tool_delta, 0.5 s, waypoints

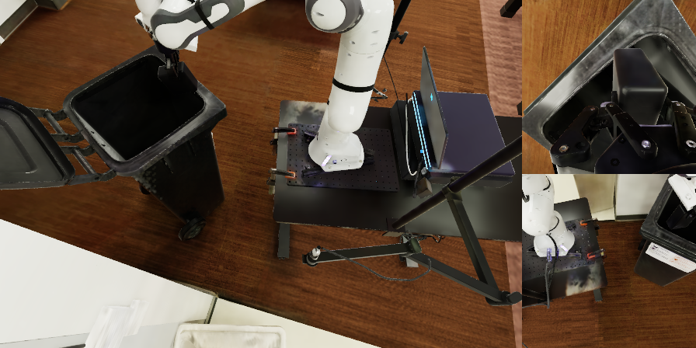R -288 743 762, -2 100 6, 4 6 -100, 52. Camera 1058, 1 90 44, 100 -1 0

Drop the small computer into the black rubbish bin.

R383548521493487431460
